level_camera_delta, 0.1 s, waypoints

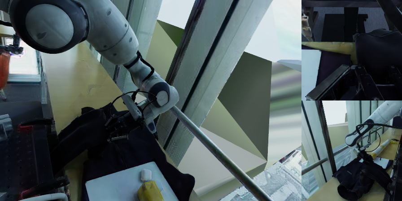R -47 496 494, -70 60 -38, -51 -5 86, 30. Camera 608, 15 48 86, 96 -29 0

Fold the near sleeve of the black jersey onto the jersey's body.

R512513504498500493523
